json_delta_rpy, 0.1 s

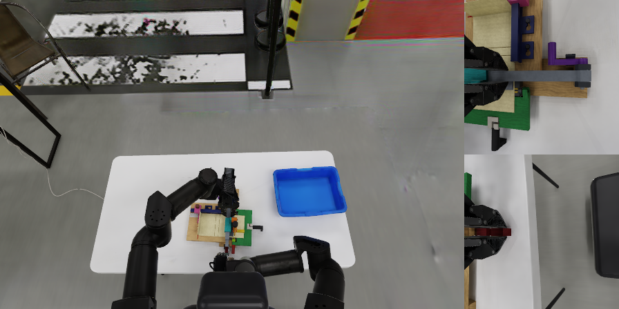R 256 30 30, 26 -1 -96, 5 100 0, 14. L 452 18 81, -13 2 -99, -5 -100 -1, 18. Camera 55 -30 1339, 49 2 -87, 1 -100 -2

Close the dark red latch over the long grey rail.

{"right": {"position": {"x": 0.1, "y": 0.3, "z": 0.5}, "rotation": {"roll": 0.1, "pitch": 3.3, "yaw": 0.0}, "grip": 0.08}, "left": {"position": {"x": -0.6, "y": 0.2, "z": -2.6}, "rotation": {"roll": -0.3, "pitch": -1.6, "yaw": -0.1}, "grip": 0.00}}
